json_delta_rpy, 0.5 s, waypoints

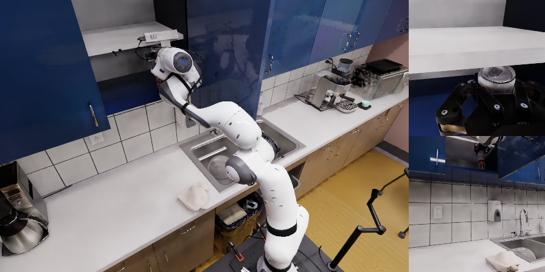R 813 106 818, 97 -13 -21, -13 -99 1, 57. Camera -216 533 1200, 65 -44 -62, -56 -83 0

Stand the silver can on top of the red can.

{"arm": {"position": {"x": 1.7, "y": -5.1, "z": -5.6}, "rotation": {"roll": 0.5, "pitch": -0.1, "yaw": -0.2}, "grip": 0.19}}
